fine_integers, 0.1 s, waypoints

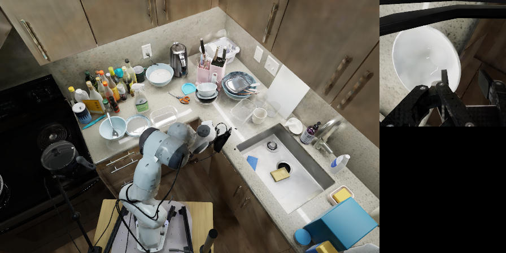R 501 -379 227, 37 -27 -89, -71 53 -46, 45. Camera -315 -212 1604, 55 0 -83, 1 -100 1
50094,-37888,22711,-12870,25511,-6247,4453

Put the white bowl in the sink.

51329,-38973,19959,-12908,25478,-6254,4429
